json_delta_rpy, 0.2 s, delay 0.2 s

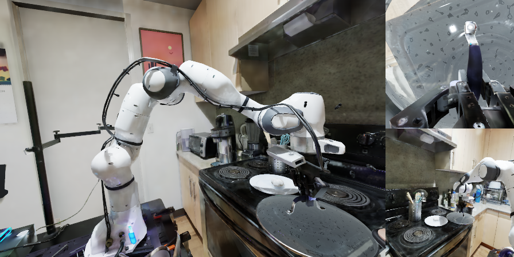R 539 -386 86, 0 0 -100, 39 92 0, 19. Camera 12 -668 395, 43 90 -9, 90 -43 -7

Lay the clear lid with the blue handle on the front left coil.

{"arm": {"position": {"x": 0.7, "y": 6.8, "z": 19.5}, "grip": 0.00}}
